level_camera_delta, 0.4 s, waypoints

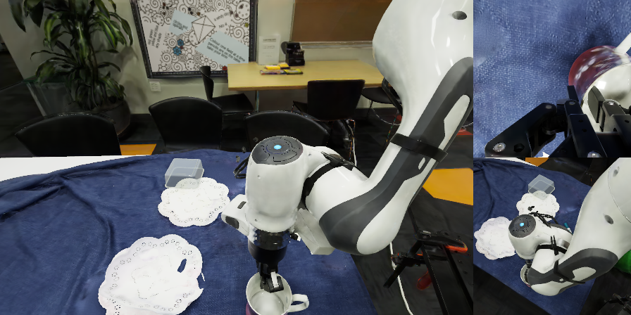R 55 516 269, 0 100 -1, 21 -1 -98, 19. Camera 588, -1 57 82, 100 1 0

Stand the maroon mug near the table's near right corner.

R500501501501501500481
